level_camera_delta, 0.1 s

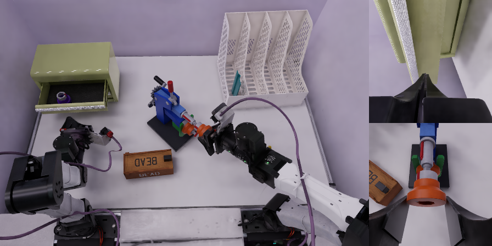R 89 774 418, -65 33 68, 72 -1 69, 53. L -387 834 500, -10 17 98, 2 99 -17, 0. Camera 952, 2 86 51, 100 -2 0

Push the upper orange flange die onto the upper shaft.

R497500502500500500489
